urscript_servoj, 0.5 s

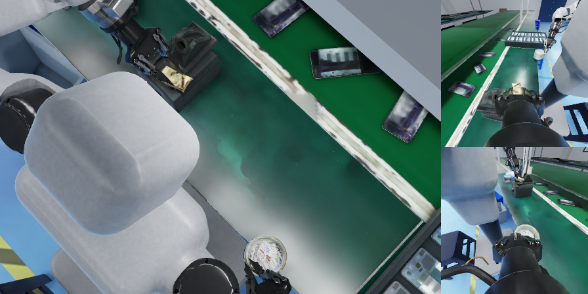R joints -155 60 101 142 33 7 -71, 105 -210 71, 21 71 -67, 96 -28 0, 7. L joints 105 -19 -84 -135 -43 39 69, 262 159 144, 14 -69 -71, -98 -20 0, 28. Camera 5 -232 1284, 18 19 -97, 71 -70 0
servoj([-2.7131, 1.0425, 1.7557, 2.4712, 0.5828, 0.1176, -1.2459]) # right
rq_move(233) # right
servoj([1.8270, -0.3372, -1.4653, -2.3615, -0.7526, 0.6862, 1.2053]) # left
rq_move(173) # left

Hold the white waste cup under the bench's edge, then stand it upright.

servoj([-2.6461, 0.8755, 1.7596, 2.4421, 0.6062, 0.0056, -1.2112]) # right
rq_move(255) # right
servoj([1.9691, -0.3552, -1.5865, -2.3281, -0.7492, 0.6239, 1.2256]) # left
rq_move(181) # left
